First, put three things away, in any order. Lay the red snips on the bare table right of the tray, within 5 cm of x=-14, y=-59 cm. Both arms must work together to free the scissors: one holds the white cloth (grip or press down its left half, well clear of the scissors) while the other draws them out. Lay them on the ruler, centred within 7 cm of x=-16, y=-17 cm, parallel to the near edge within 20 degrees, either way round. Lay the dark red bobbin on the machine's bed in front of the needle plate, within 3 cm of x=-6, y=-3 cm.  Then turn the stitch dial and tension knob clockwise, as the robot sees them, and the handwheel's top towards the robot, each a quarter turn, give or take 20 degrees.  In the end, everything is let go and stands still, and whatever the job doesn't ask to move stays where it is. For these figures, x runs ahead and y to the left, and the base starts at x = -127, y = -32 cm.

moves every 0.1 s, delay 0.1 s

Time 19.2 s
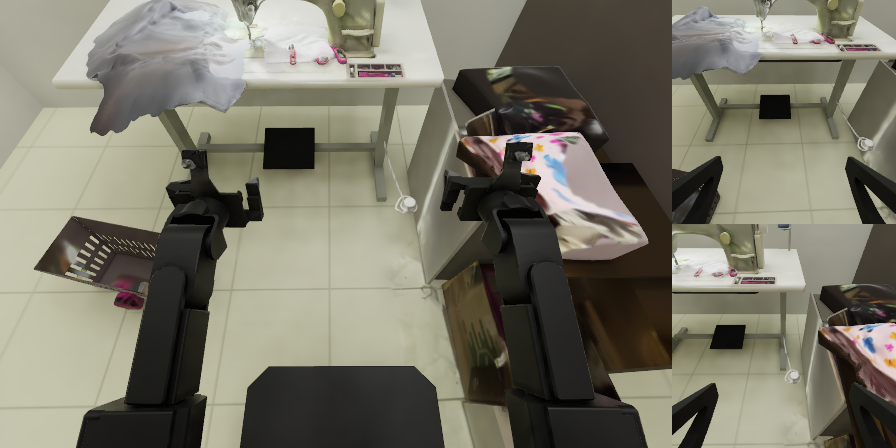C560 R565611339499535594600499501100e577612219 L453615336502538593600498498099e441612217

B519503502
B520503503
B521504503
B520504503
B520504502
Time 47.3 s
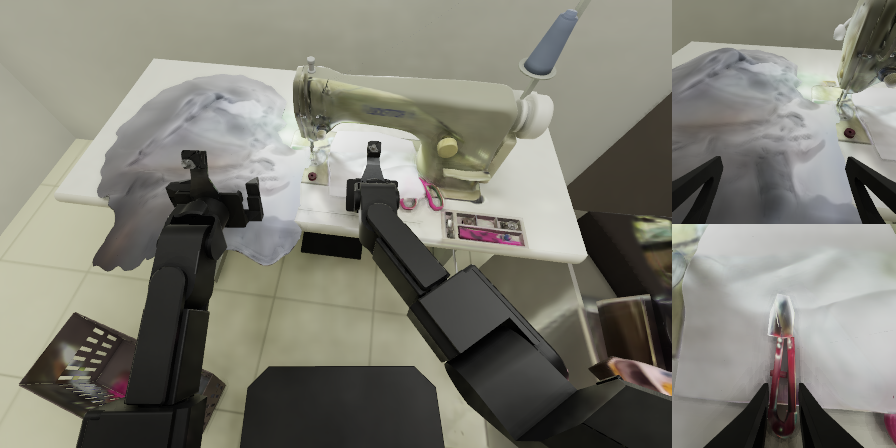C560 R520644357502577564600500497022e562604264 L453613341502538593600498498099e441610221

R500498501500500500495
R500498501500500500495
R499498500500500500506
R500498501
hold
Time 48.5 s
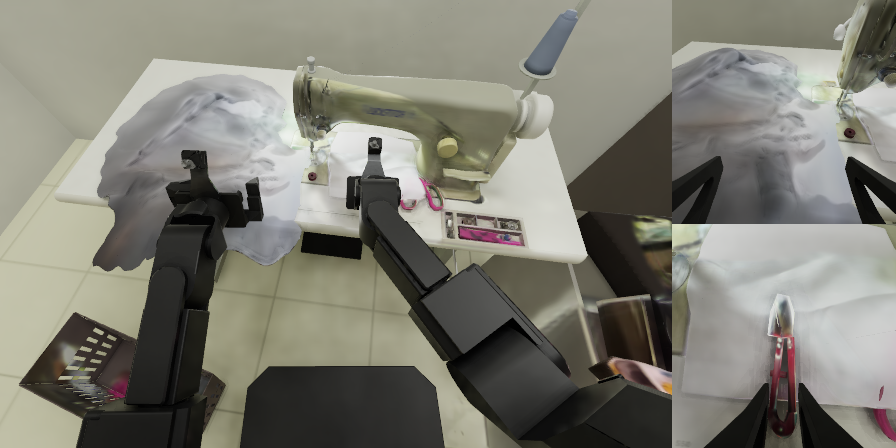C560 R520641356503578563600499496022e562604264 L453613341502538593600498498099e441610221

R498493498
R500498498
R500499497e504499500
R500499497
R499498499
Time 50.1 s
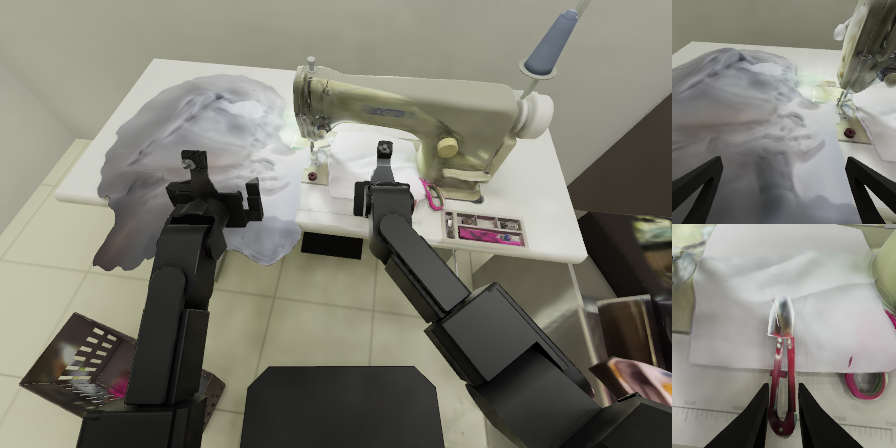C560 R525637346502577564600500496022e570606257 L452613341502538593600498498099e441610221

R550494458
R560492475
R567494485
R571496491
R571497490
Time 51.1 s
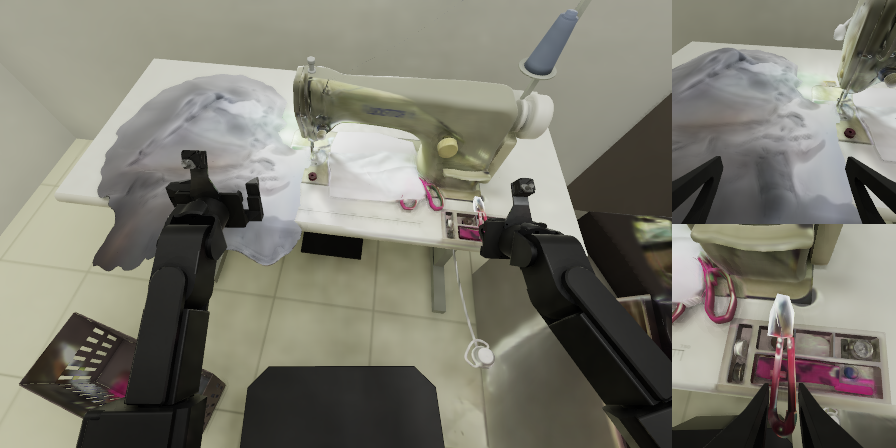C560 R581635328499576565600502498022e612593227 L452613341502538593600498498099e440610221

R579507500498503497500
R578511504497503497500
R578512505497504496500
R565515506497504497500
R552514507498504498500
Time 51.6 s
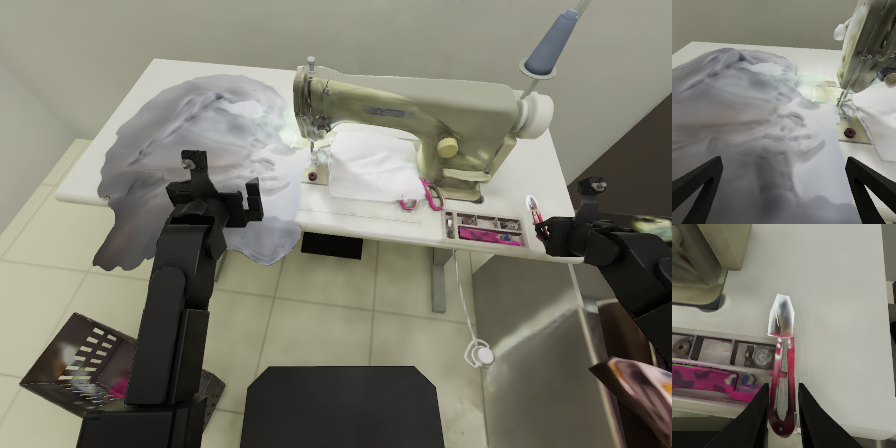C560 R610637330499576565600501499022e625582225 L452613341502538593600498498099e440610221

R534515506499503499500
R525519502499503498500
R516517499498503499500
R509515499
R505509500
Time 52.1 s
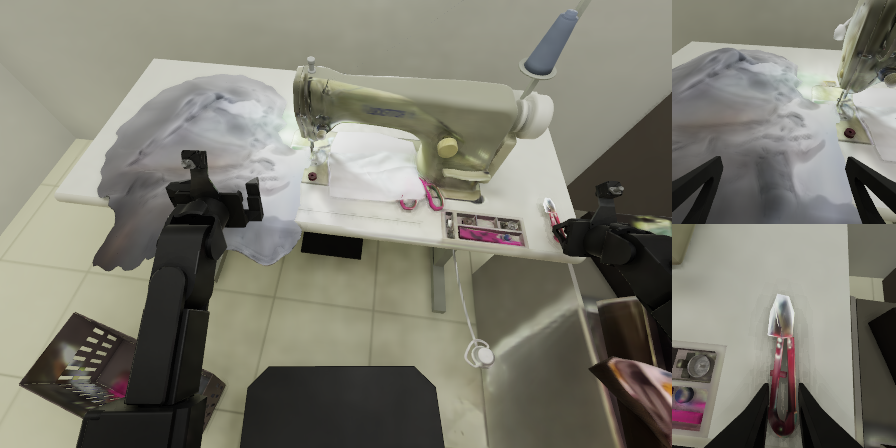C560 R622642332502576565600500497022e627580228 L452613341502538593600498498099e440610221

R504506500
R502504500499500500516
R502504500499500500516
R503504500500501499511
R504504500e496504500
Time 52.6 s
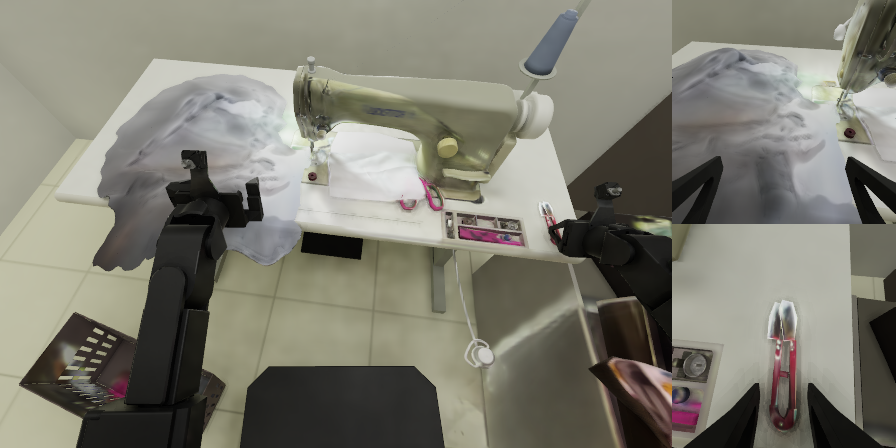C560 R622643332502576565600500497036e627580228 L452613341502538593600498498099e440610221

R501504499
R500502500
R503499501
R503498501
R502498500
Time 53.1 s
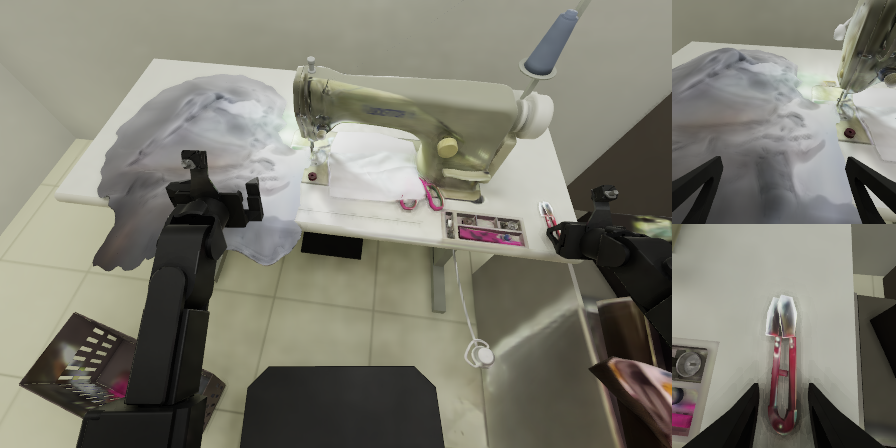C560 R622645332502576564600500496037e626581228 L452613341502538593600498498099e440610221

R501498500
hold
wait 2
R499487499 L513502503498502501495
R498476498 L527506506496505501495
R479467502 L550509512493509501486
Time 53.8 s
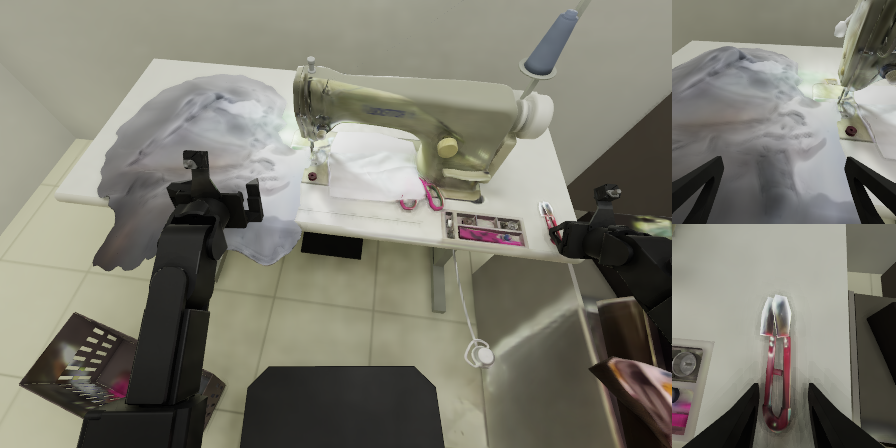C560 R623643332503577564600500496037e625581228 L454614341503539592600500497096e441610222

R464468503 L563511518492512501489
R442477508502497501507 L570510521492513501484
R428487511502497502507 L568514519490513502490
R414494514502496504508 L568517520490513502483e514496545
R418488518502496503500 L565517523490513503489e512493549
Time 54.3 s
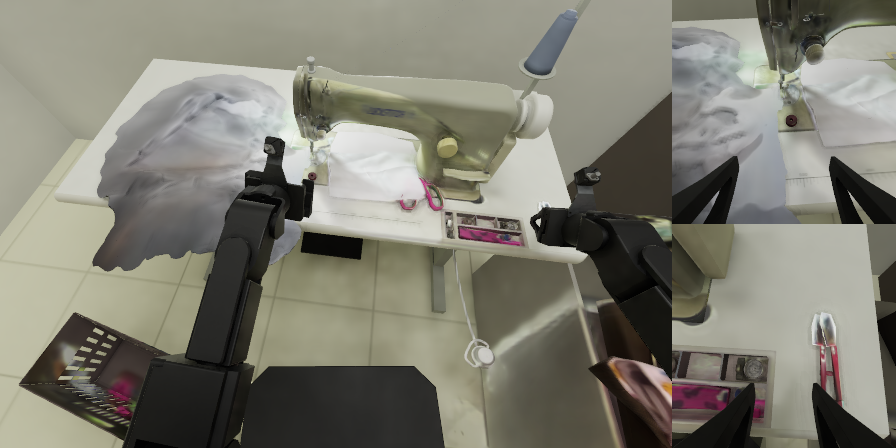C560 R605636334506578562600498493044e620586230 L483621348518554583598500479070e450611236

R423487519502496502506 L554521526492510503488
R424489519503497502500e459526526 L544523530493505501494
R426499520502497503500e455525526 L534529531493503502490
R429506522501498503500 L526531535495502503494e509483548
R450510520 L518528532495501502493e504482546
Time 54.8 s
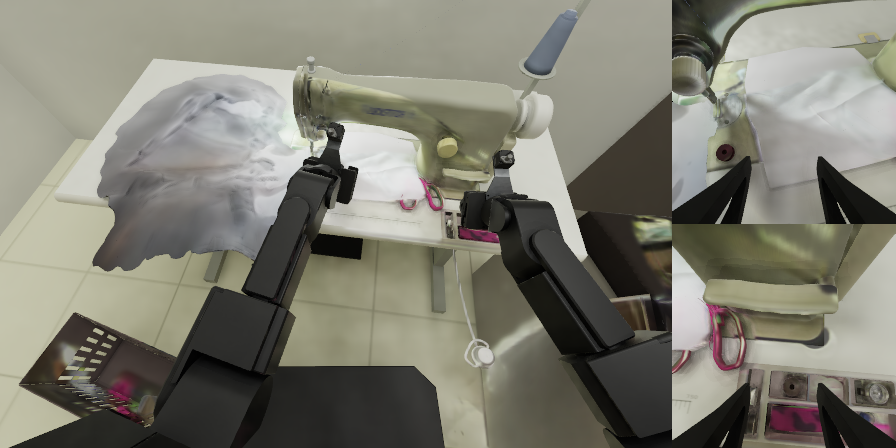C560 R571634343504576565600499496050e602599241 L504631362525563574595499469051e458607255

R466514515 L515526526495502504500
R486511505 L506517514497500502500
R495506500 L507508504
R499501499 L503501500
hold
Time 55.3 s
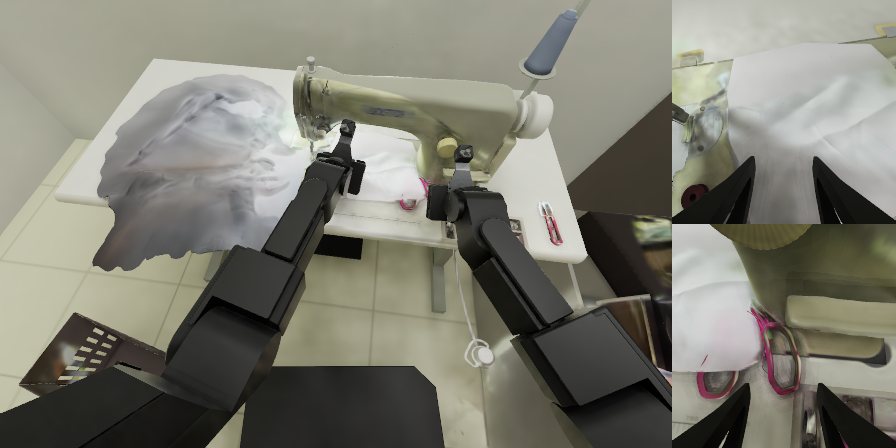C560 R559637348503577564600500496050e592602248 L509638370524566571595500468046e460602268

L502499500
hold
L502499501
hold
L501498501
L501496502
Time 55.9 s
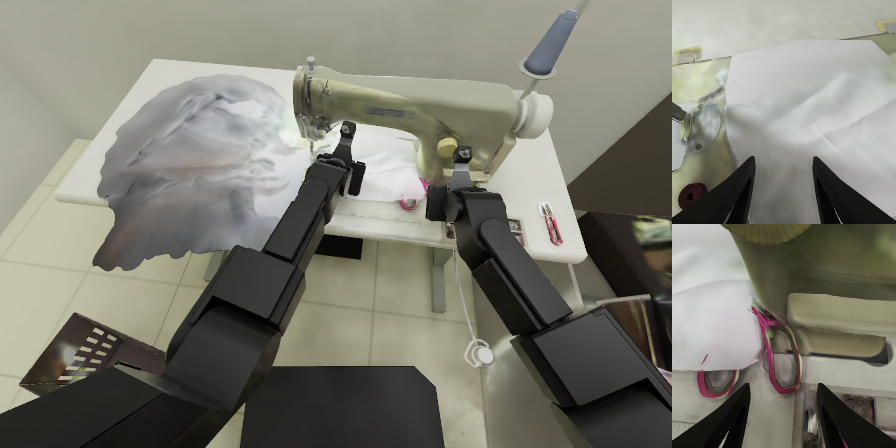C560 R559638348503577564600500496050e592602248 L509639370524567571595500468046e460602268

L501496502
L501497502
L501498501
hold
hold
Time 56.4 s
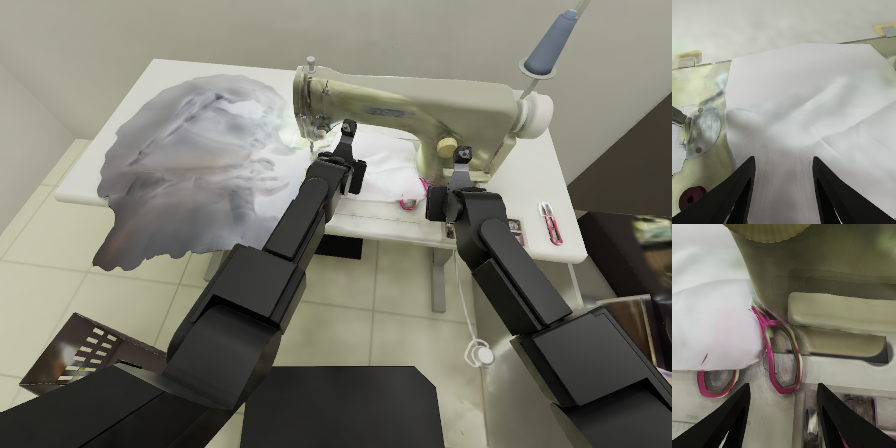C560 R559638348503577564600500496050e592602249 L509638370524566571595500468046e460602268

hold
R500506505 L501505499
R500511508 L503509498
R500512507 L503510498
R495510503 L502509498e495496505
R494509502 L500508498e492496506
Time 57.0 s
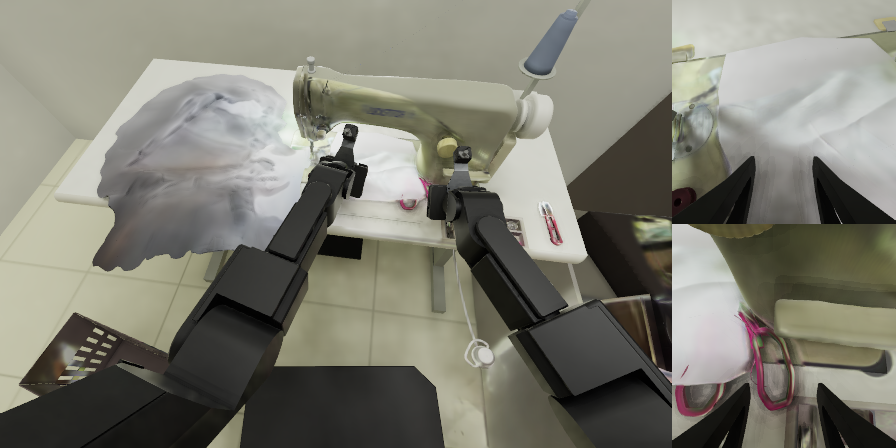C560 R561640350505576565600497495050e592602250 L510641370525566571595500468046e461602268

R494507501 L498505500
R495507500 L489508501
R494506500 L490509500
R494506500 L492507500
R494503500 L492508499e490496505
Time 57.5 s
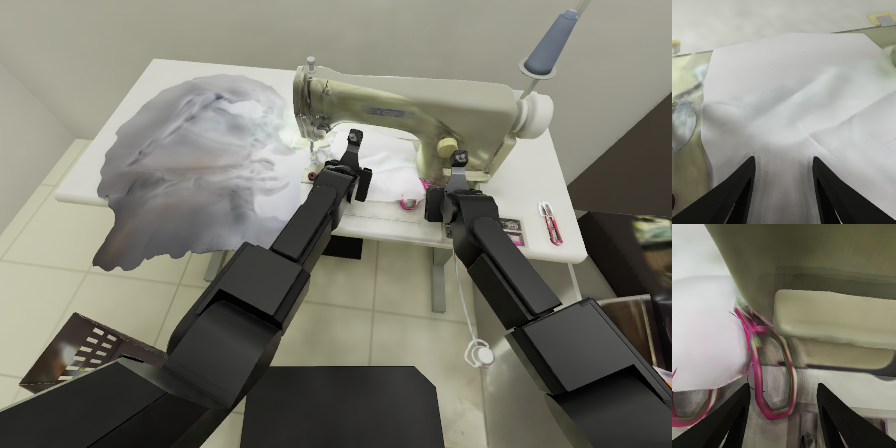C560 R561644351505576564600497495050e591602251 L513644369526566571594499467046e460601270

R494501500 L493508499e489496506
R494499500 L490507500500501504500
R494500500 L490507500
R494500500 L491506499
R494500499 L491506499
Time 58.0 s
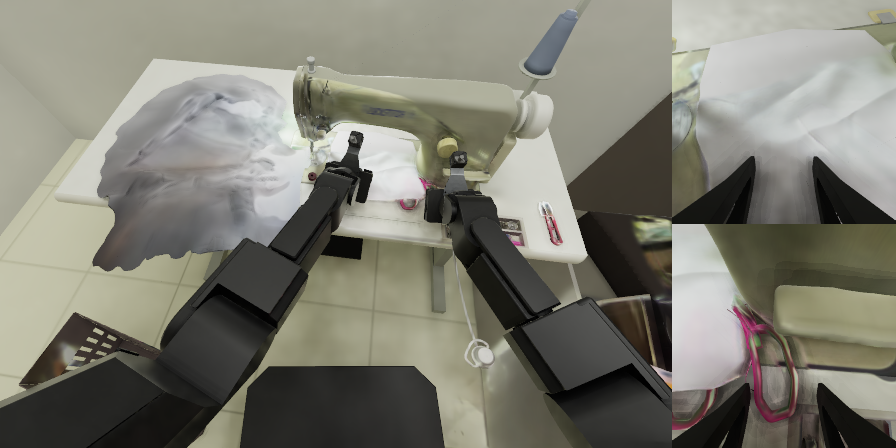C560 R561645351505577564600498495050e591602251 L513645369526565571594499466046e458600272

R496499500 L491506499
R498499500 L491506499
L491505499
L493505498
L495505497
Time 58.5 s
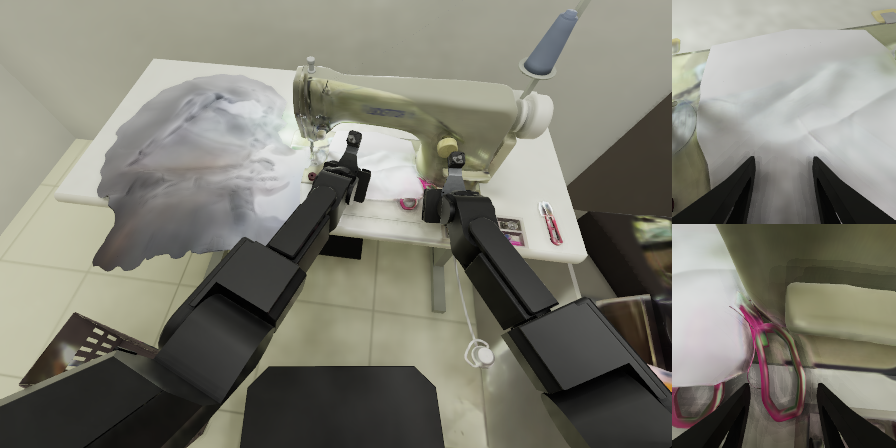C560 R560645351504577564600499496050e590602251 L512645370525565571594500467046e458600272

L497503499
L498503498
L498503498
R500499500500500500460 L498502499
R500499500500500501460 L498502499
R500499500500500501463 L498502499
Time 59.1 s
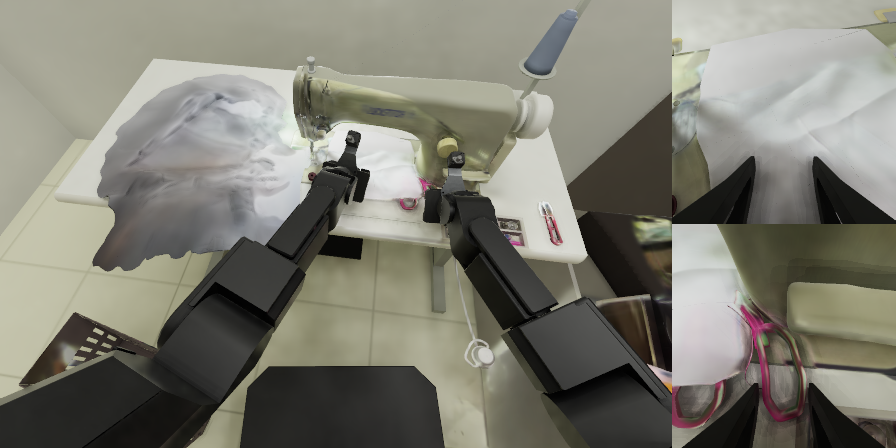C560 R559645351503577564600499496035e590602251 L512645370525565571594500467046e457600272

R500499499500500500468 L498502499
R500499499500500500468 L498502498
R500499499500500500468 L498502499
R500499500 L498502499
L498502499
R502495493498500500490 L498502499
R504490486496500500490 L498502499
R507488479 L498502499
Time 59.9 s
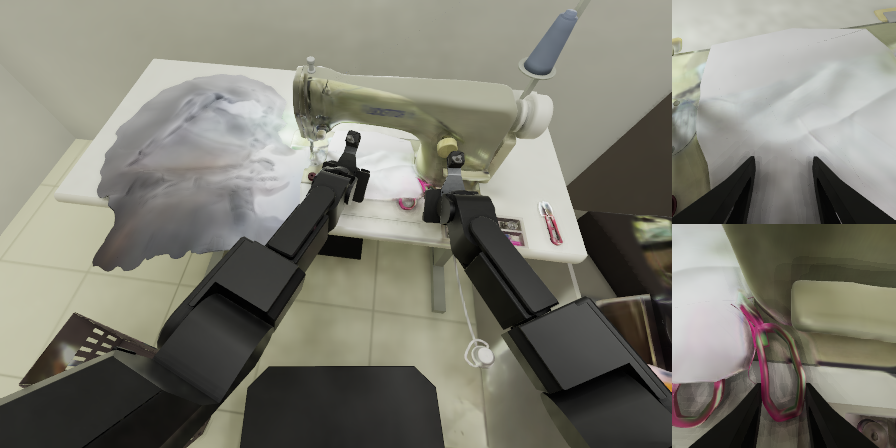C560 R558645350502579562600500496032e591602250 L512645370525565571594500467046e457600272

R511488474499499499490 L498502499
R516490466500498499490 L498502499
R517489464502498499490 L498502499e494497504
R518491459502498499490 L498502499e493496505
R515491459502497499490 L498502498
